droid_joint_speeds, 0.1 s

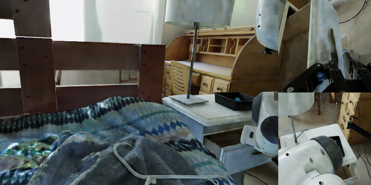R joints -7 56 4 -133 -104 119 56, 325 -180 -36, 6 -82 -57, -73 35 -58, 21. Camera 280 671 359, 63 -73 -25, -75 -66 4

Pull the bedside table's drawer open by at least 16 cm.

[0.07, -0.21, 0.16, -0.17, 0.22, -0.08, -0.04, 0.77]
